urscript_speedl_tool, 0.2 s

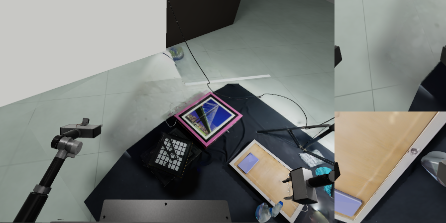R 660 949 207, -9 99 5, -32 2 -95, 82. L -406 745 489, -1 70 72, 100 3 -2, 82. Base. Camera 1107, 1 78 62, 100 -1 0

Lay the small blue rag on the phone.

speedl(in_tool([0.476, 0.388, 0.234, 0.05, 0.13, 1.41]), a=5) # right
rq_move(0) # right
speedl(in_tool([0.000, 0.000, 0.000, 0.00, 0.00, 0.00]), a=5) # left
rq_move(0) # left
set_base([0.000, 0.000, 0.00])
